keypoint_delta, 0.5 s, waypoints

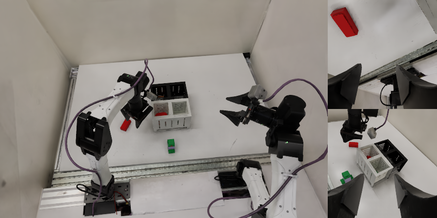R 209 602 389, -85 7 53, 50 -22 84, 51. L -161 828 451, -1 100 -2, 80 0 -60, 61. Camera 966, -2 85 53, 100 2 0

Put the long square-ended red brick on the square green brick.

R500500500498501496502499504 L448541550513500515487500487
